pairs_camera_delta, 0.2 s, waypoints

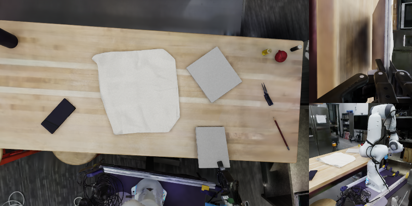R 290 273 879, -23 -90 37, 4 -38 -92, 8. Camera 939, 3 0 -100

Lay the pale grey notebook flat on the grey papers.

position x=+0 y=-3 z=-5 rotation rx=+0.3 ry=+0.0 rz=-0.2 grip=-8
